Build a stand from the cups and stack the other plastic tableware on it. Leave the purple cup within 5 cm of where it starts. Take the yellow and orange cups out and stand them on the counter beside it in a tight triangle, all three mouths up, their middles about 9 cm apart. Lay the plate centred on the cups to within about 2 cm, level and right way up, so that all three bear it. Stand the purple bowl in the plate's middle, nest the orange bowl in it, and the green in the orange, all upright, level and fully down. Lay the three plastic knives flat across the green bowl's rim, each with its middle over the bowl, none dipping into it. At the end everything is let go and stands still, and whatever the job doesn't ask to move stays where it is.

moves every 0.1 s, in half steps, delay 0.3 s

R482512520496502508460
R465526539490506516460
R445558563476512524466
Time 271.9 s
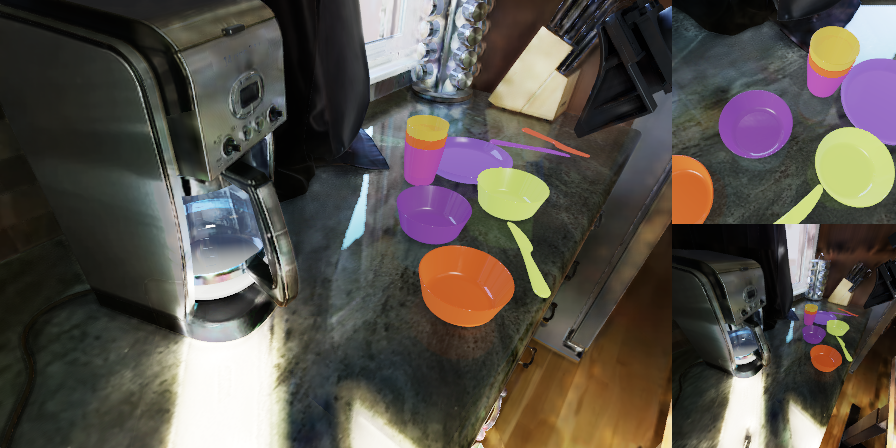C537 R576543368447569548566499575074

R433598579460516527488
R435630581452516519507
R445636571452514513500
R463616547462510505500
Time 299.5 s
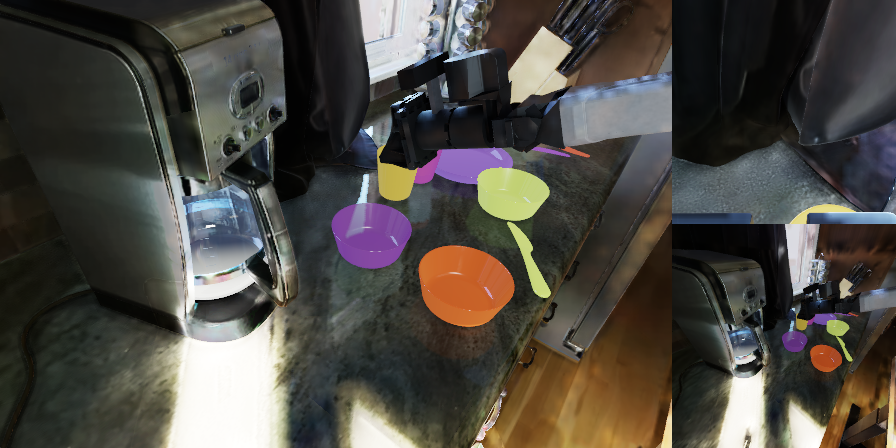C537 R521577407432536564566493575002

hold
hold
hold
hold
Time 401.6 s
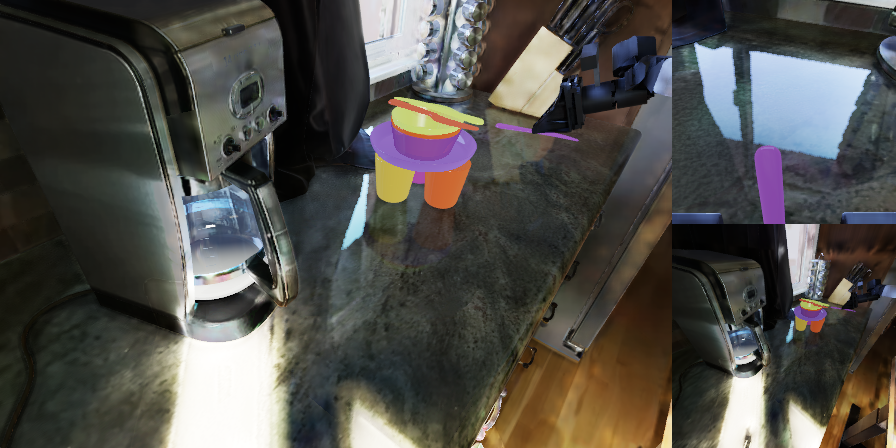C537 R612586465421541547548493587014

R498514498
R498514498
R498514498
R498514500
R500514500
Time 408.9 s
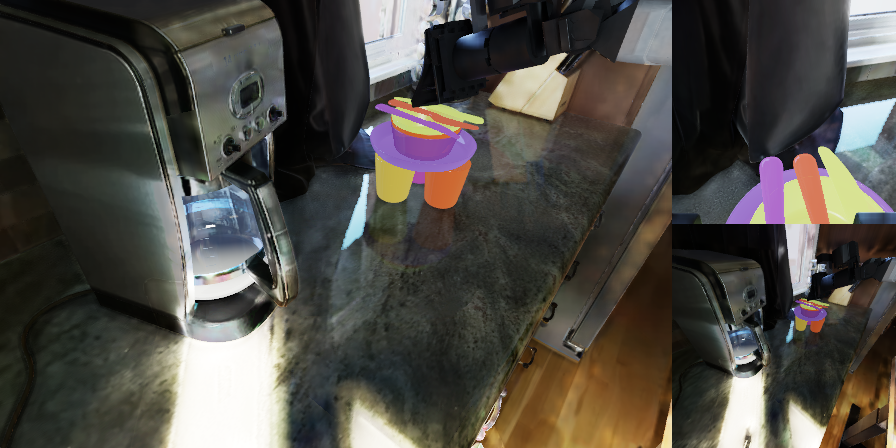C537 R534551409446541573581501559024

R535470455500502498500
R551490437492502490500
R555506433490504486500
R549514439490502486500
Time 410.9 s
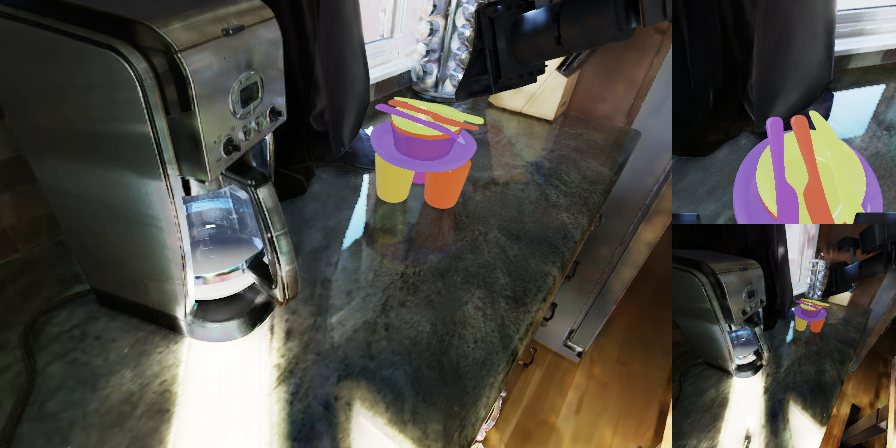C537 R545544393447544572581500559024

R500488502
R500488500
R498488502
R500488502
R498488500
R498488500
R500488500
R500490500
R500494500
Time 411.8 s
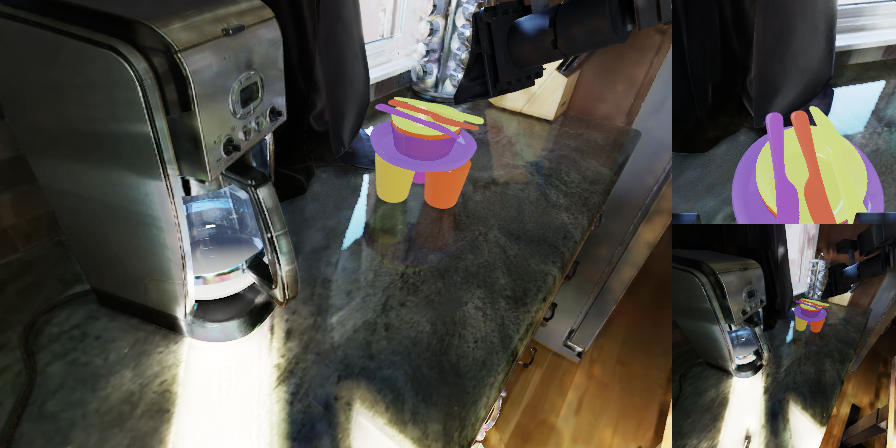C537 R545545393448546572581499559024

R500496500
R500496500
R500496500
hold
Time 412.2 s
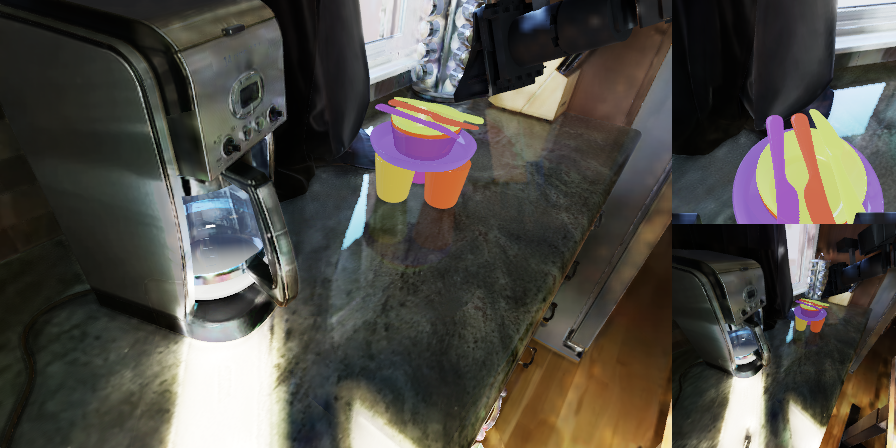C537 R545544393448545572581499559024

R500496500
hold
hold
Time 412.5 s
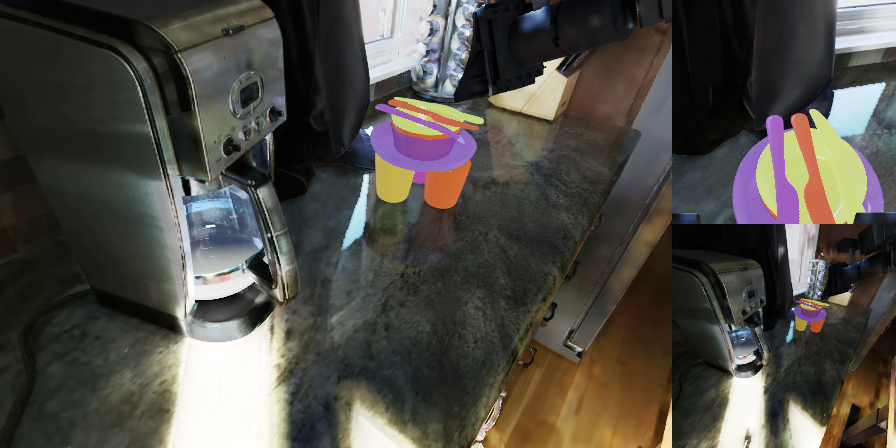C537 R545544393448545572581499559024

done
